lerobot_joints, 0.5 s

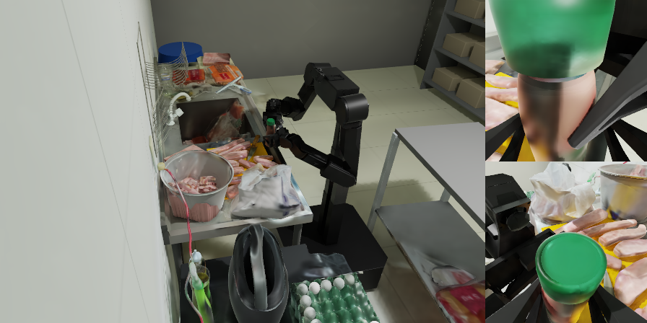R joints -5 31 16 -126 -54 32 53, 290 -60 351, 31 88 -35, 94 -33 0, 44. L joints -5 -2 -23 120 18 -34 -44, 291 -69 311, 48 -85 -23, -87 -50 1, 79. Camera 767 1511 1325, -17 -79 -59, -98 20 0
{"right_j1.pos": -5.1, "right_j2.pos": 31.1, "right_j3.pos": 16.1, "right_j4.pos": -125.8, "right_j5.pos": -54.0, "right_j6.pos": 32.2, "right_j7.pos": 52.7, "right_grip.pos": 44, "left_j1.pos": -5.1, "left_j2.pos": -1.5, "left_j3.pos": -23.0, "left_j4.pos": 120.2, "left_j5.pos": 18.3, "left_j6.pos": -33.5, "left_j7.pos": -43.9, "left_grip.pos": 79}

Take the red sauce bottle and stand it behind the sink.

{"right_j1.pos": -6.4, "right_j2.pos": 31.0, "right_j3.pos": 10.7, "right_j4.pos": -121.2, "right_j5.pos": -51.6, "right_j6.pos": 27.2, "right_j7.pos": 51.0, "right_grip.pos": 33, "left_j1.pos": -12.3, "left_j2.pos": -13.1, "left_j3.pos": -14.7, "left_j4.pos": 132.0, "left_j5.pos": 30.3, "left_j6.pos": -33.5, "left_j7.pos": -46.0, "left_grip.pos": 80}
